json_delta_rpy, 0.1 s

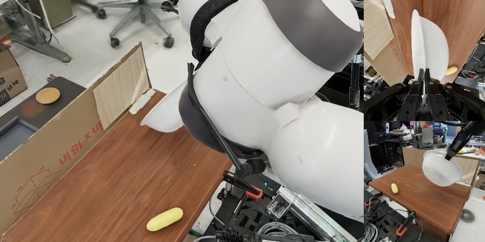R 505 -193 226, 24 53 -81, -95 -3 -30, 5. Camera 151 407 790, 38 -56 -73, -83 -56 0

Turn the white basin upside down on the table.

{"arm": {"position": {"x": -0.3, "y": 0.1, "z": -0.6}, "rotation": {"roll": 2.0, "pitch": 6.1, "yaw": -8.9}, "grip": 0.00}}
